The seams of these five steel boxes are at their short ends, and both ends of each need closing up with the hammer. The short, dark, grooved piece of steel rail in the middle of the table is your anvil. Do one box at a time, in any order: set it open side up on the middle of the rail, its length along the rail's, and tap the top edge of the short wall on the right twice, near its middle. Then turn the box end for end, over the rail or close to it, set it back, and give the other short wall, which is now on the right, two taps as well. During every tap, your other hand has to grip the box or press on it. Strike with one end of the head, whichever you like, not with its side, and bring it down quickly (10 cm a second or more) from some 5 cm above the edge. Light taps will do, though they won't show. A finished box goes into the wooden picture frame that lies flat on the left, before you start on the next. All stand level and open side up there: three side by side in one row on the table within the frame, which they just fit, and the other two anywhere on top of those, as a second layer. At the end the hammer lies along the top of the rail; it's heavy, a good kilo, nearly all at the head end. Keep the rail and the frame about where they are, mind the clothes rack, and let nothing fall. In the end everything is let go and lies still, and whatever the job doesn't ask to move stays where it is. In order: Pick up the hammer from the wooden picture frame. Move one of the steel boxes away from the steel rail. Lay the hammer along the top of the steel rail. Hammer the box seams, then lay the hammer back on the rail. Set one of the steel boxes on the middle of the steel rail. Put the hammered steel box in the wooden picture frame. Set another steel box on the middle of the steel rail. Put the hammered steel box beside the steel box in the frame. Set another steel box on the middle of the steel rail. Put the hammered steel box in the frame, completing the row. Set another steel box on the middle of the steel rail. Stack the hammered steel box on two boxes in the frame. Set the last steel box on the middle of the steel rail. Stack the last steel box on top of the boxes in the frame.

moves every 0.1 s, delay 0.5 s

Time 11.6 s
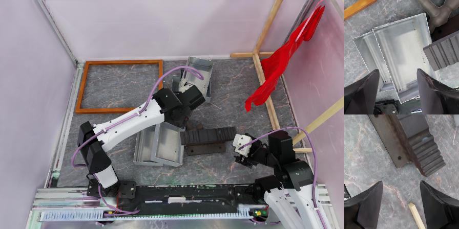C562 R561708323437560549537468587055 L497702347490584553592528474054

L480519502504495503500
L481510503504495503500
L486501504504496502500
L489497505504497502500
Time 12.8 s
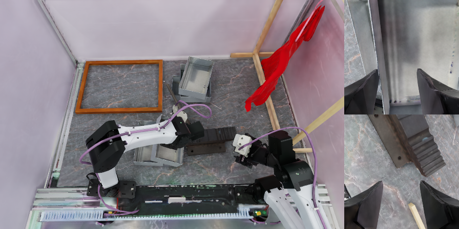C562 R561708323437560549537468587055 L486725341468579552589544487054

L497500499
L498500498
L499501498
hold
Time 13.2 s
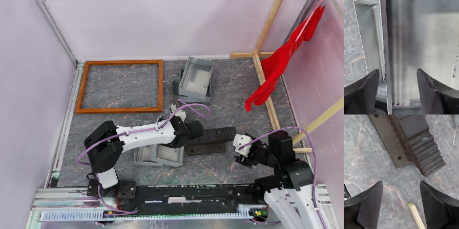C562 R561708323437560549537468587055 L485724342468577555589544490054

hold
hold
hold
L495501500499499500460
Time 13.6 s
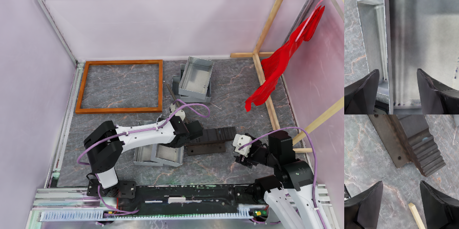C562 R561708323437560549537468587055 L485723342467577554589545491054

L489501501499498501460
L489501501499498501460
L493499501499498500484
L499498501500500499490
hold
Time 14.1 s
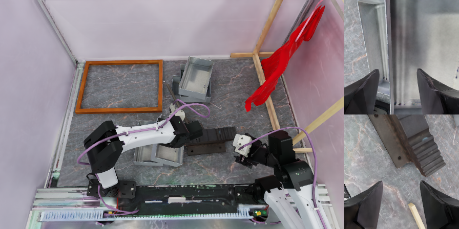C562 R561708323437560549537468587055 L484724342466577554589546491030

L495493500499502501500
L489488500498504503500
L492484502496508499498
L495481504495512495498
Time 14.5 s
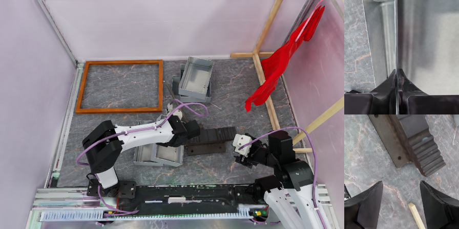C562 R561708323437560549537468587055 L482724342464577553588547492003

L491478507495515487498
L488478509496517480498
L487482513497519473498
L492486516498521469498
L496496519501521469498
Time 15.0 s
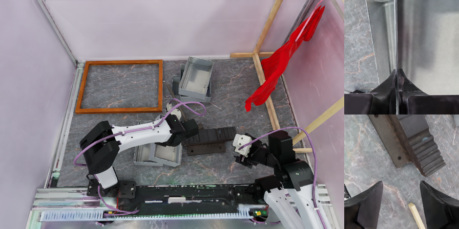C562 R561708323437560549537468587055 L479722342465578552588547488003

L499504522503521469498
L501511523504518473498
L504511524506515476498
L511510525508511481498
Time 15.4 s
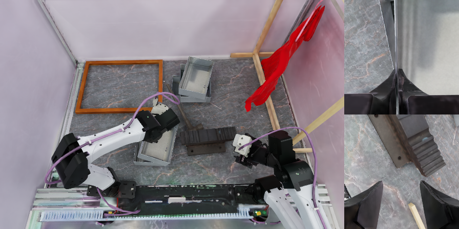C562 R561708323437560549537468587055 L467716343485585550593529479003

L514508524509508485498
L518505522509507488498
L518505518508506490498
L516505513506506493498
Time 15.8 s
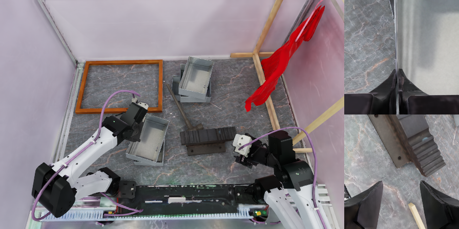C562 R561708323437560549537468587055 L456723344504589546596509474003

L514505509504506494498
L514503509503506495498
L514502509502506495498
L514501508502506495498
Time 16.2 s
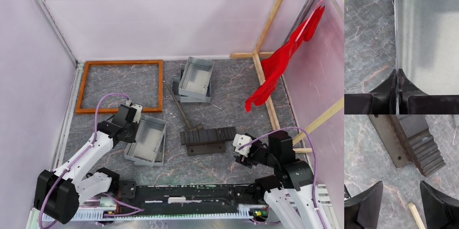C562 R561708323437560549537468587055 L455728345511587548596503473003

L514501508502506495498
L514501508502506495498
L514501508502506495498
L513501508502505496498
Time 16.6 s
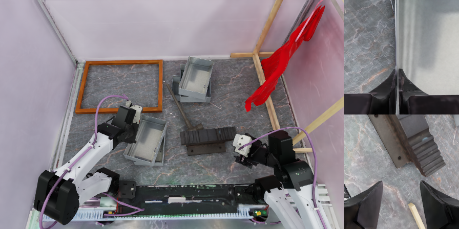C562 R561708323437560549537468587055 L455729346511587548596502473003

L512501507502505496498
L512501507502505496498
L512501507502505496540
L512501507502505496540
L512500507502505496540
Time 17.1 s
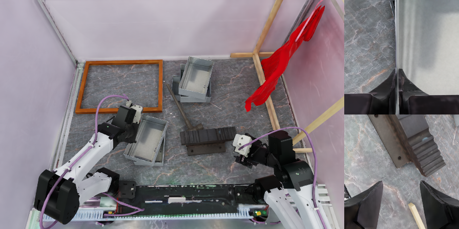C562 R561708323437560549537468587055 L456729346512587548596502473003

L509498507503504497510
L506497505503502498506
L503497503
hold
hold
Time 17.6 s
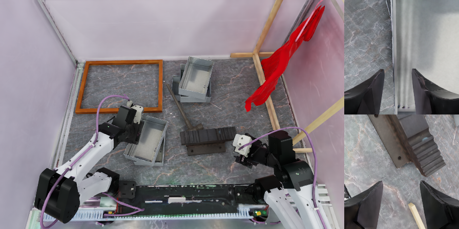C562 R561708323437560549537468587055 L457730346514587548596500471044

L491494491496496503500
L483489483492491506500
L488462490494481505500
L496435502498471504500
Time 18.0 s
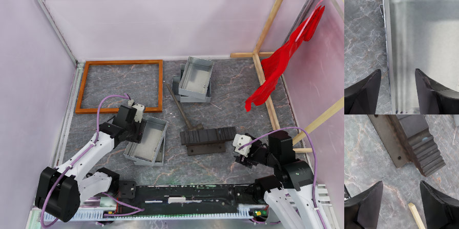C562 R561708323437560549537468587055 L458729348517585550595499469049

L525434518502467501500
L546453524501466500500
L558482523499465500500
L560495526499462499500
L562498532504460497500
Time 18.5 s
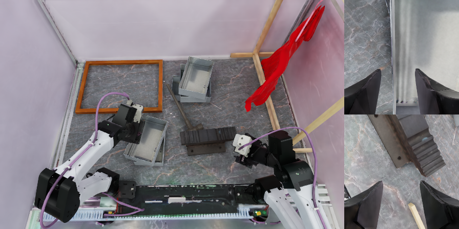C562 R561708323437560549537468587055 L458721347511587548597500477049

L566490538510459493500
L573500543513461490500
L576513545513463488500
L558528534509471491500
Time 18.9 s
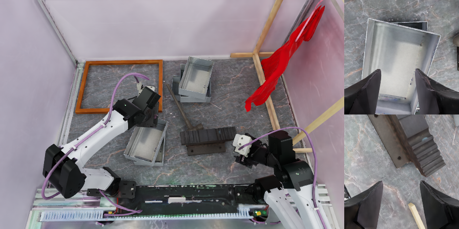C562 R561708323437560549537468587055 L480711356501587548600499499049

L542534526506477494500
L517529514504485498500
L505520510504490500500
L496511506504493502500
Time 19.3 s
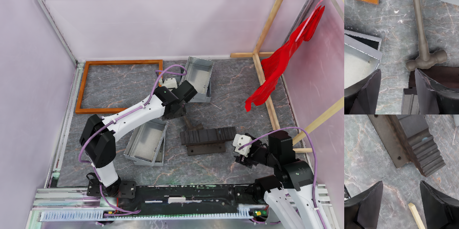C562 R561708323437560549537468587055 L510715369493584554594488531049

L489509502503495505500
L487508500502495506500
L488507500502496506500
L490504501502496505500
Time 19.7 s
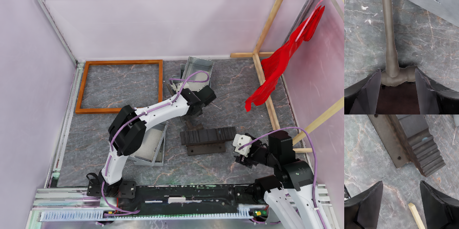C562 R561708323437560549537468587055 L518726372490584552589485542049

L490503501502496505500
L490503501502496505500
L490503501502497506500
L491503501502497505500
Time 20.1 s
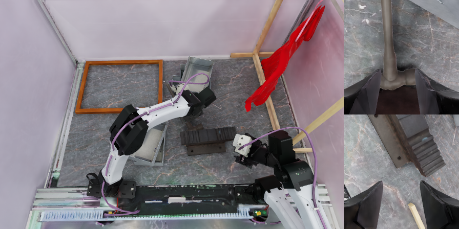C562 R561708323437560549537468587055 L517727372489584553589485543049

L492503499501498505500
L494501499500499503500
L495500499
L498500499
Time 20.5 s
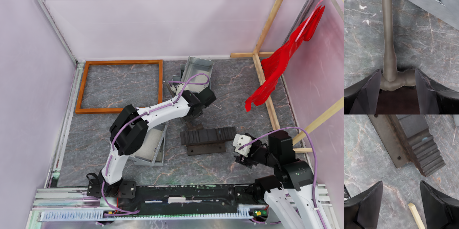C562 R561708323437560549537468587055 L517727372488584554588485544049

hold
hold
hold
hold
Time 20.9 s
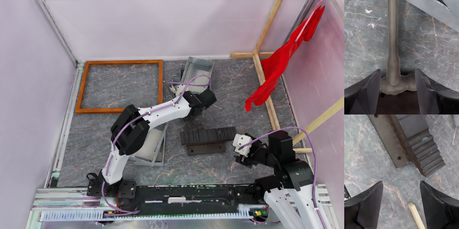C562 R561708323437560549537468587055 L515728372483582554588488546049

L500511500498500502500
L500522500496500504500
L500531500494501506500
L501535500494501507500
L503527500495501505500
L505517502497501503500
L507508504
